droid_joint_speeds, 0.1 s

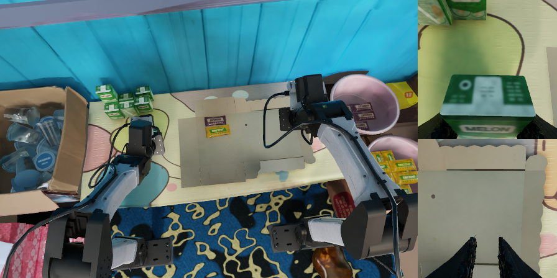R joints 3 86 66 -48 1 3, 345 -248 132, 38 -1 -92, -2 -100 0, 23. L joints -12 87 40 -4 -7 -12, 362 200 50, 62 -2 -78, 1 -100 3, 49. Camera 33 24 872, 35 -2 -94, -10 -99 -2

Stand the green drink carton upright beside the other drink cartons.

[0.59, 0.58, 0.45, -0.07, 0.17, 0.54, 0.60, 0.41, 0.53, -0.24, 1.71, 0.31, 0.27, 0.53]
